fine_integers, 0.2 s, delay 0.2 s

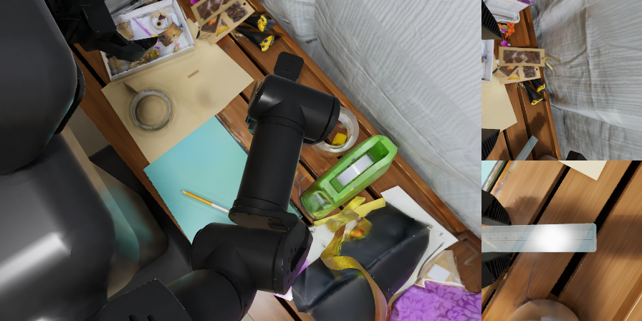R 358 -22 26, 5 5 -100, 62 -78 -1, 30. L 261 242 238, 80 -10 -59, -14 -99 -3, 94. Camera 156 -214 1119, 11 16 -98, 83 -55 0
35799,-2248,2643,-29346,-10262,-996,2999,26117,24201,23817,27602,-2228,14040,9440

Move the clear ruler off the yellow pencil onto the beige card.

36347,-2124,1692,-29394,-10293,-982,1926,26117,24201,23817,27602,-2228,14040,9440
